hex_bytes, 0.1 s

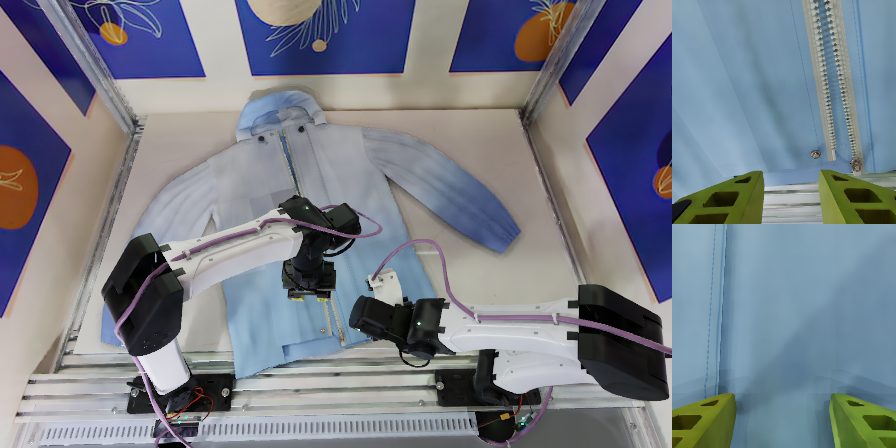R 90 826 270, -15 85 51, 96 0 28, 45. L -57 765 282, -1 99 -13, 100 1 -2, 25. Camera 857, -1 86 51, 100 1 0

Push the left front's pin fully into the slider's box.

7F07F07F77D47FC84EA30800800800800800800BCE
